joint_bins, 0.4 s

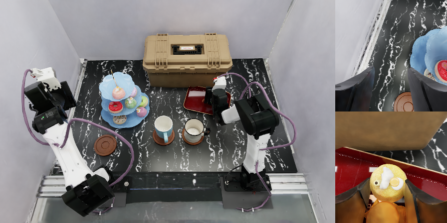R joints 19 115 44 49 17 6, 465 -203 29, 94 0 -35, 0 -100 0, 47. L joints 34 60 67 -38 14 8, 277 443 286, 84 27 -48, 31 -95 1, 49. Camera -184 20 947, 51 2 -86, -1 -100 -3

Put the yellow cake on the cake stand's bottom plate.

128 120 130 119 128 128 112 128 128 128 128 128 128 141
